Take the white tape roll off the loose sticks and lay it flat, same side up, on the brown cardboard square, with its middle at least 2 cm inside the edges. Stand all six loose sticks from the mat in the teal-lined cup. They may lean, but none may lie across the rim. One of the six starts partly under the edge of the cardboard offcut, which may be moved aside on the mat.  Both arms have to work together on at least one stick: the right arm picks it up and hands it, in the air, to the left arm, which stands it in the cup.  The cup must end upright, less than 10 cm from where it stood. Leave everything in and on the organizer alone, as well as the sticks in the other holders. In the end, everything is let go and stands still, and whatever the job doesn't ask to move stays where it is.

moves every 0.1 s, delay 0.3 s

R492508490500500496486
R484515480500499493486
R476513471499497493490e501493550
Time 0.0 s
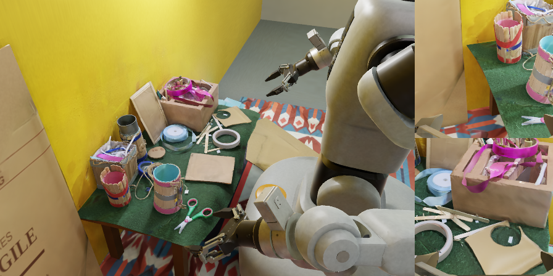C538 R551655520421562506508500600102e685611465 L495651366432556547557499582102e637620334

R476514472499498493484e506462596
R480519468500496490486
R484524466499496489490e473465605
R482521467499495490484
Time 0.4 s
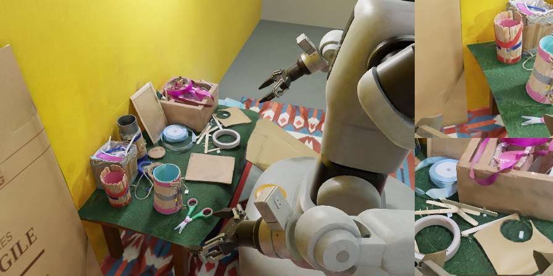C538 R545660515427568507510500600087e683610477 L495651366432556547557499582102e637620334

R481519470500496491485
R479517473500497492490e439500562
R478517473500497492484e433504553
R477516476501497492486
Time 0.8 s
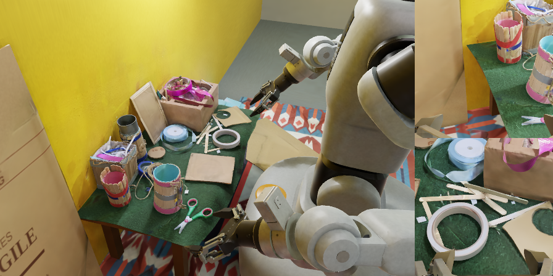C538 R538668503437578504507501600068e673598515 L495651366432556547557499582102e637620334

R477513477501497493490
R482506485500498496500e457508517
R485505489500498497485e465504512
R488507491501499497486
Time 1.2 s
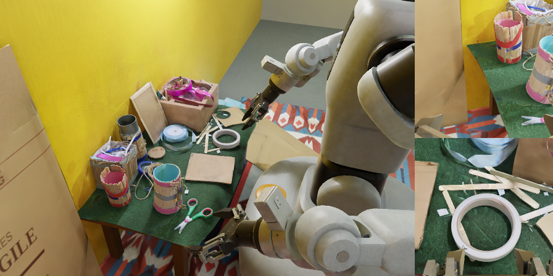C538 R531676493448585502506501600050e651601533 L495651366432556547557499582102e637620334

R488507490501499497490
R490506490500499497500e473505505
R491504493
R492503495500500499500
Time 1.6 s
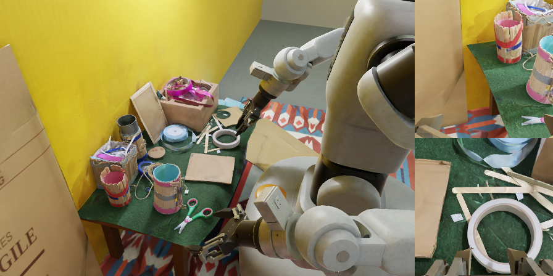C538 R526679488453588502504500600036e637605537 L495651366432556547557499582102e637620334

R495504495500500498500e483499504
R495503496e482495507
R495502498501499499500
R497503498500500498500
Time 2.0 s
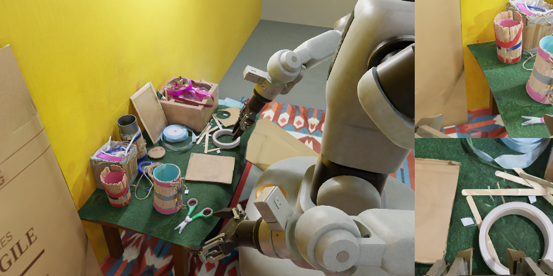C538 R524681484456590501504501600035e629607537 L495651366432556547557499582102e637620334

R497503497
R497501498e489493505
Re491491507
R499500503
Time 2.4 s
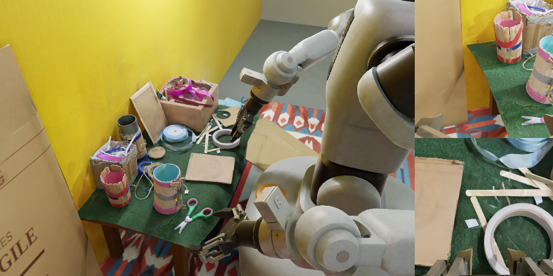C538 R522683483457590501503500600035e624607539 L495651366432556547557499582102e637620334

hold
hold
hold
hold
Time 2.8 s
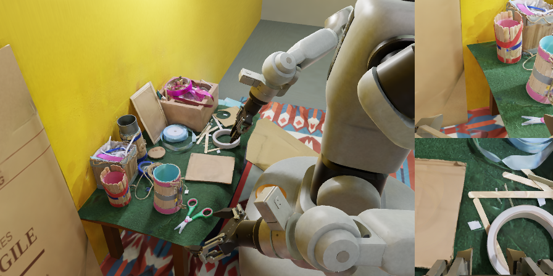C538 R522683483458591501503501600035e622606540 L495651366432556547557499582102e637620334

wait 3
R495510500
R491520501
R494517499
R496515499e486495504
R494515498e483492506
R495511502
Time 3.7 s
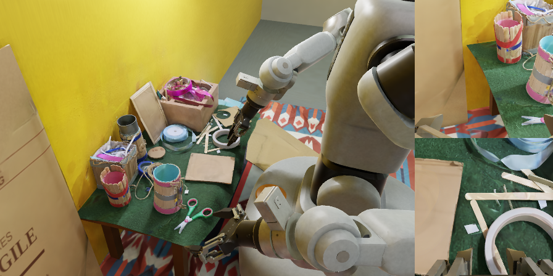C538 R519688484457591502504500600035e620607539 L495651366432556547557499582102e637620334

R497504501501499499465
R499501498500499500465
R499500498500500500477
R501500499500500500490
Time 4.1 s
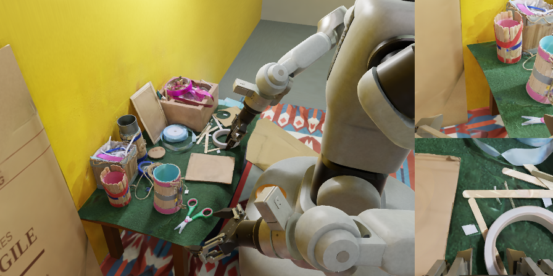C538 R518692484458591501503500600023e616606540 L495651366432556547557499582102e637620334

R501500498499500500490
R500500498499500500490
R501489496
R501477491
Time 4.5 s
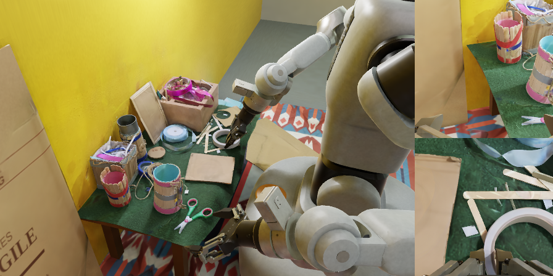C538 R517692483458591501503500600011e616606540 L495651366432556547557499582102e637620334

R497480492e490491505
R496490496e492492505
R499498501
hold
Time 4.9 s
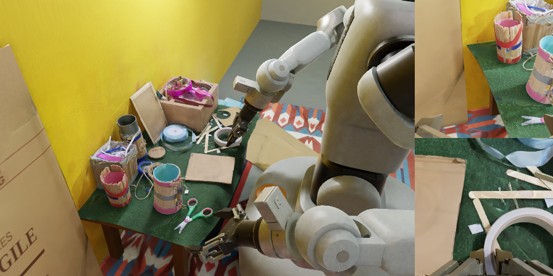C538 R518687481458591501504501600011e615605541 L495651366432556547557499582102e637620334

hold
R496499485500493500490
R492499470500485500490
R493499475500489500490
R493500477500490500490e477494502
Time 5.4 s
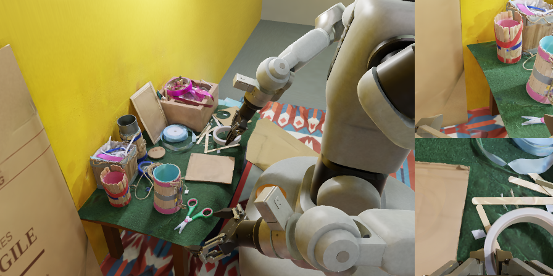C538 R518686479458591500500500600011e612604541 L495651366432556547557499582102e637620334

R491500470500485500490e471492502
R492499478500488501490
R492499479500489501490
R492500472501486500490e463484501
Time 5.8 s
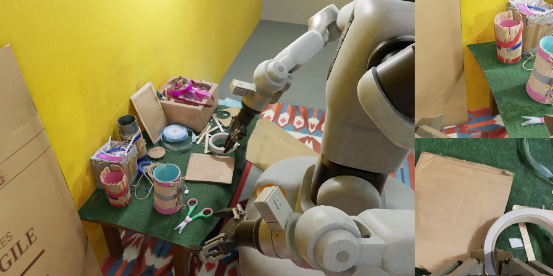C538 R515686467460591491480501598011e605604541 L495651366432556547557499582102e637620334

R492499477501489500490e465483501
R492499483501490501490
R493501483500490500490
R494501481500491500490e474489497
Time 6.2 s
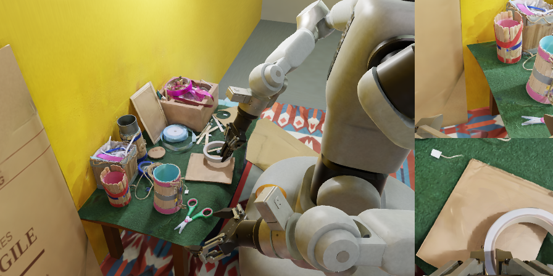C538 R513686458461591485466501594011e595601541 L495651366432556547557499582102e637620334

R493501486501493501490
R496501492501495501490
R498504495e484488499
R498507496e482485499
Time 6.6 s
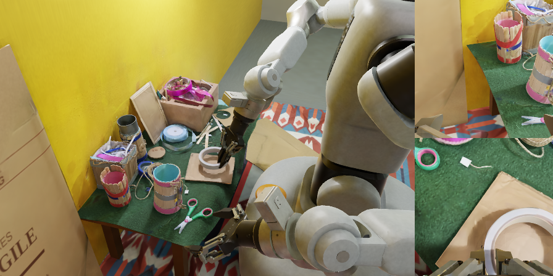C538 R510686450463591480453501588011e585596540 L495651366432556547557499582102e637620334

R498507498501498500490
R498506499
R498505498
R498506497e483485498
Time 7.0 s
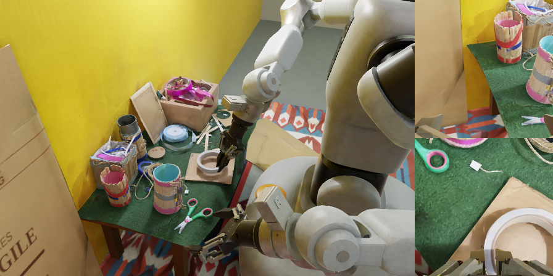C538 R510688449463591479451500587011e580593540 L495651366432556547557499582102e637620334

R499507496500499500490e479481497
R499504501
R499501501501499500514
R499500500500500500514e496495499
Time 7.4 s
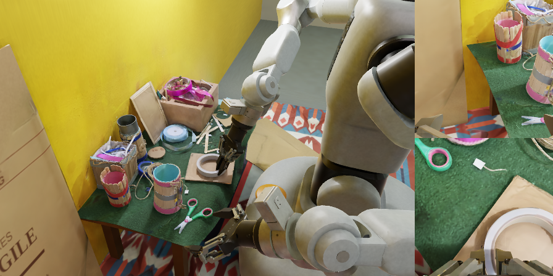C538 R510690447463590478451501587011e577591539 L495651366432556547557499582102e637620334

R499500499500500500511e496495499
hold
hold
hold
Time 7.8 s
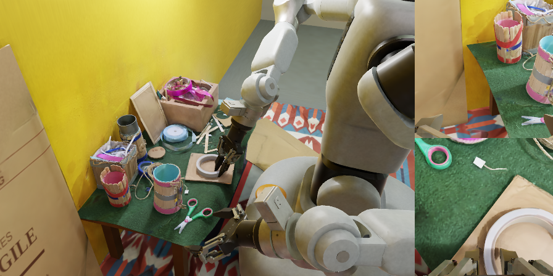C538 R509691448463591479450500587022e574588539 L495651366432556547557499582102e637620334

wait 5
R499484509501501498500
R497467517501502497500
R490472527502503496500
R491489534504504494500e496470505
R492499533504505494500e491471501
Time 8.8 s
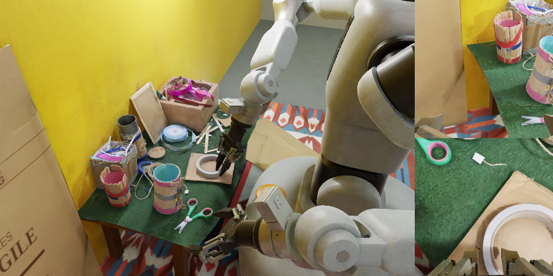C538 R510688450466592480451501587023e573585539 L495651366432556547557499582102e637620334

R492500535505504494500
R494502533504504493500
R493501531504505494500
R495501520502503496500e490478497
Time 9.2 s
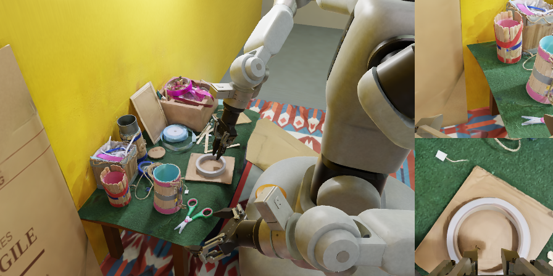C538 R508684463475596486456501590023e572574541 L495651366432556547557499582102e637620334

R496502515502502497500e488479495
R498505516503502497500
R497505516502502498500
R499505511501501498500e491484495
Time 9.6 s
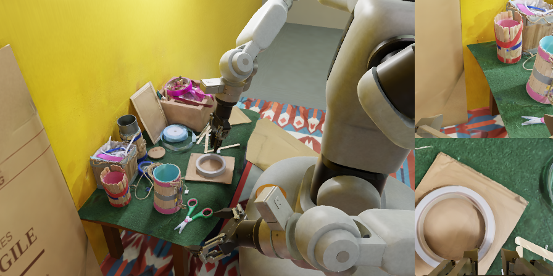C538 R507684471482598491461502592023e570568541 L495651366432556547557499582102e637620334

R499503510501501498500e487479493
R498502510
R498502509502501499500
R500503507501501498500e489485492
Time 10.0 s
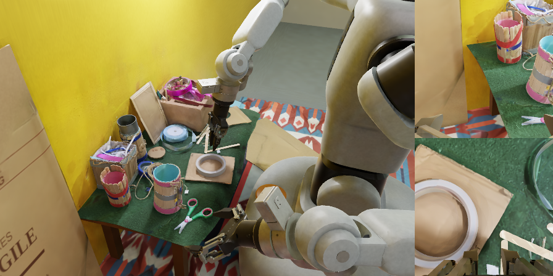C538 R506686475484598492463501593023e567564539 L495651366432556547557499582102e637620334

R499502505e486480490
R498501509502500499500
R500501506
R500501502e493490494
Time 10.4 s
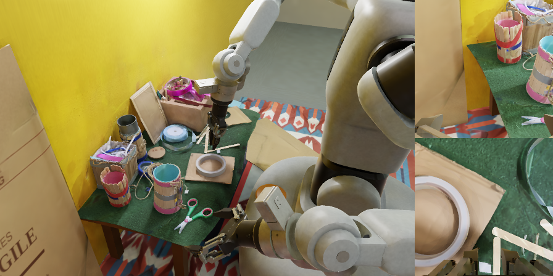C538 R506687478486599494464501593023e564558537 L495651366432556547557499582102e637620334

Re494490495
R500499502
hold
hold
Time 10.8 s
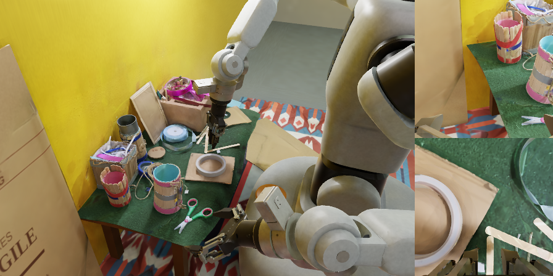C538 R506688480487599495464500593023e561554535 L495651366432556547557499582102e637620334

hold
R501505500500501500495
R501509499500502500495
R502511499e487494489
R502510499e485489486
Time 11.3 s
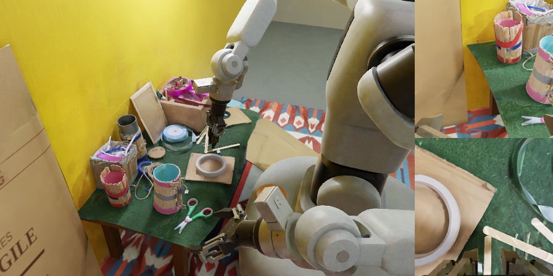C538 R505688480487599495464500593022e560553534 L495651366432556547557499582102e637620334

R500506504
R499505504
R499505501e490492490
R500506500e488490488
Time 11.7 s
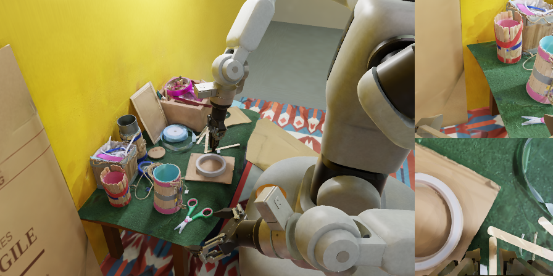C538 R506692479487599495466500594019e556552531 L495651366432556547557499582102e637620334

R500505503
R499505503
R500505503
R500505503e495497495
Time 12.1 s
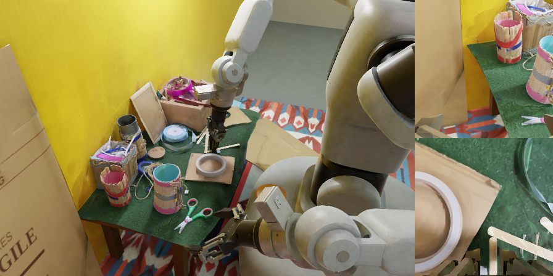C538 R506693479487599495465501594019e554550528 L495651366432556547557499582102e637620334

R501504503e495497495
R502504504
R500500500500500500500
R500500500
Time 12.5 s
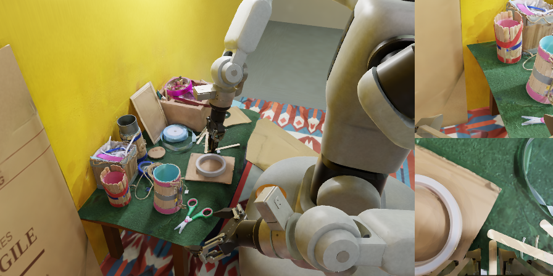C538 R505693479487599494466501594018e553549527 L495651366432556547557499582102e637620334

R500497501
R500497501
R500498500
hold
